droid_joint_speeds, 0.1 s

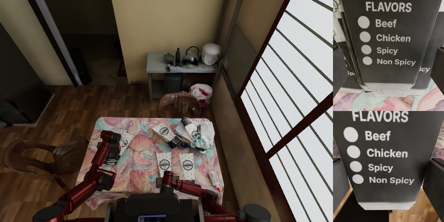R joints 134 -113 20 70 33 -102 -107, 288 -63 26, 3 1 -100, 8 -100 -1, 63. L joints -135 -106 98 -50 6 99 -17, 523 357 54, -3 3 -100, 2 -100 -3, 73. Camera -53 -28 1258, 64 -3 -76, -2 -100 2

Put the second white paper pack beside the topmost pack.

[-0.40, 0.17, 0.36, 0.27, -0.55, -0.19, -0.34, 0.23, 0.00, 0.00, 0.00, 0.00, 0.00, 0.00, 0.00, 0.08]
